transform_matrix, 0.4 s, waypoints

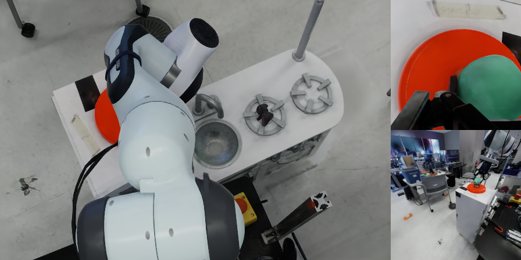R 570 -42 78, 10 53 -84, 95 21 24, 66. Camera 64 -32 1308, 30 -11 -95, -34 -94 0
matrix: -0.304 0.947 0.102 0.570 0.824 0.208 0.527 -0.042 0.478 0.244 -0.844 0.078; gripper: 0.066

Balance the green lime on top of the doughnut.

matrix: -0.303 0.948 0.103 0.566 0.825 0.206 0.526 -0.065 0.477 0.244 -0.844 0.115; gripper: 0.088
